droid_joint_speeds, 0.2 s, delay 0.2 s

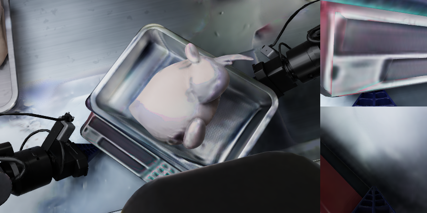R joints -31 -57 20 -66 -112 87 -73, 341 -249 20, -1 75 -66, -44 -60 -67, 0. L joints 1 40 -1 -116 81 70 125, 299 135 15, 24 -75 -62, -78 -53 34, 0. Camera 140 15 767, 29 -7 -95, -23 -97 0

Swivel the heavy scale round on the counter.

[0.37, -0.12, -0.11, -0.44, -0.07, -0.22, 0.10, 1.00, -0.25, 0.02, -0.04, 0.25, 0.04, 0.07, 0.11, 1.00]
